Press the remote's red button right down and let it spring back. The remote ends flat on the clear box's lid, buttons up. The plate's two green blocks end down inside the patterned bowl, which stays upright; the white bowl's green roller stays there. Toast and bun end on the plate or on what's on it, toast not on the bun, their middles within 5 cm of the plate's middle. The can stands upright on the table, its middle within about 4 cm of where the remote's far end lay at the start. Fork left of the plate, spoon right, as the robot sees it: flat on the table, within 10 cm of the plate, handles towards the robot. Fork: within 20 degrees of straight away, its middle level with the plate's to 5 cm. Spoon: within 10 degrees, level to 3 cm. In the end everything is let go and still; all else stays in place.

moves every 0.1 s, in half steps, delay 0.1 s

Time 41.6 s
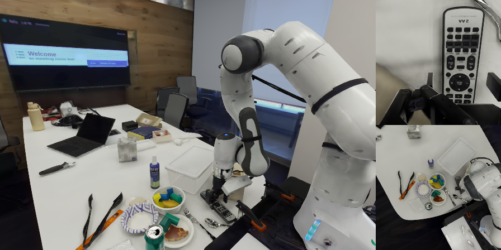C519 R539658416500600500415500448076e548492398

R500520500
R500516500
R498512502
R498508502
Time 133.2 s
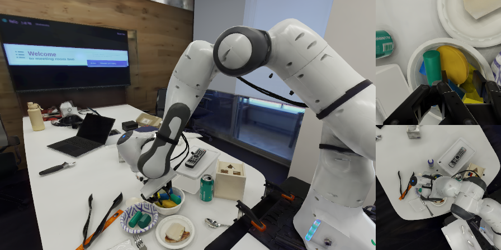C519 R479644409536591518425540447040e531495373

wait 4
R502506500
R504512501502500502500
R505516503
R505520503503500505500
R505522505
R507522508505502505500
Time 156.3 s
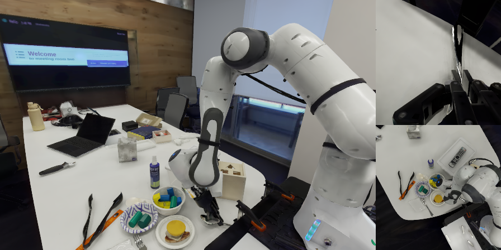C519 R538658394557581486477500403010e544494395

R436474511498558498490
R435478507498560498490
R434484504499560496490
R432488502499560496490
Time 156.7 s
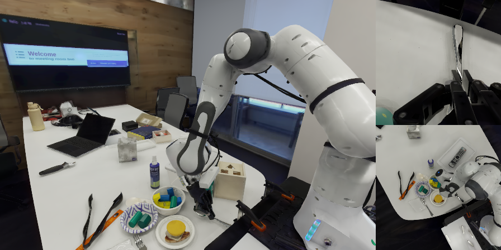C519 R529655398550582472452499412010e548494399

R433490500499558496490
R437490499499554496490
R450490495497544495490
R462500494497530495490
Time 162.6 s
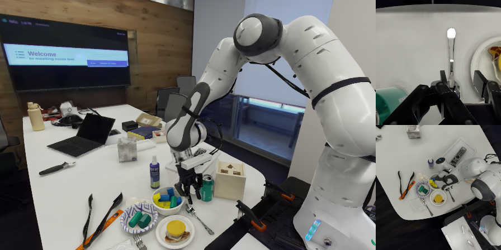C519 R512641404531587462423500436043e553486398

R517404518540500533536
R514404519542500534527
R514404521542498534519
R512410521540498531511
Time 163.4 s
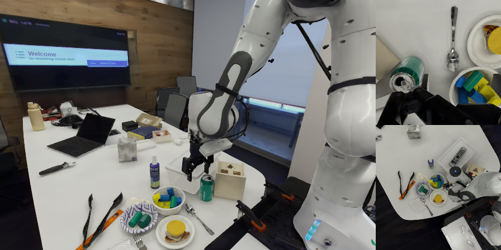C519 R514615408502600496422499438088e573459375

R494496509507498504500
R492500510505496503500
R489502512505496503500
R492502509
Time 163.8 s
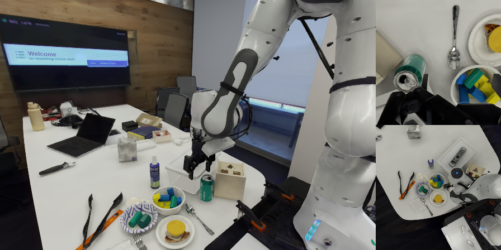C519 R514613409501600499422500438088e575458373

R495504505
R496504501
R496506499
R498506500
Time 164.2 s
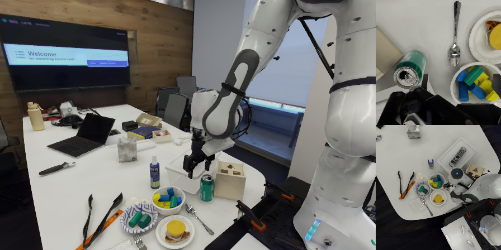C519 R514613410500600500422500437088e575458373

R498504500
R498504502
hold
hold
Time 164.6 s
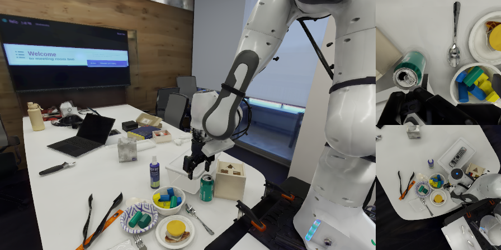C519 R514614409500600500423500437088e574458373

R497500503
R497498503
R497498503
hold
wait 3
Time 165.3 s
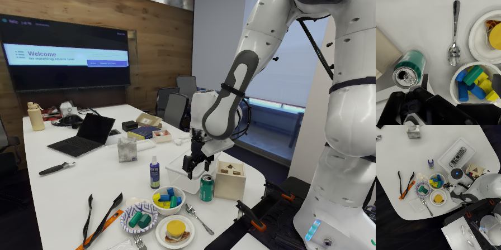C519 R513614410500600500422500437088e574458374

hold
hold
hold
hold
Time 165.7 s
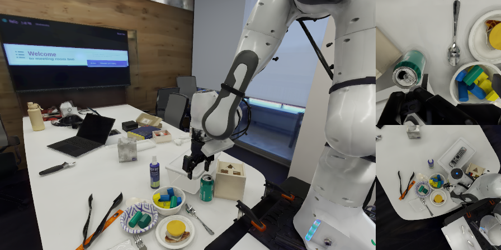C519 R513614410500600500422500437088e574458374

hold
hold
hold
hold
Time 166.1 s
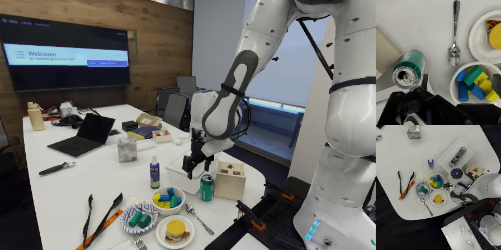C519 R513614410500600500422500437088e574458374

hold
hold
hold
hold
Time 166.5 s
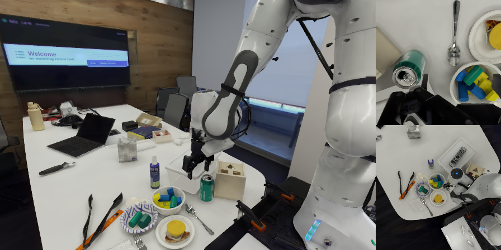C519 R513614410500600500422500437088e574458374

done
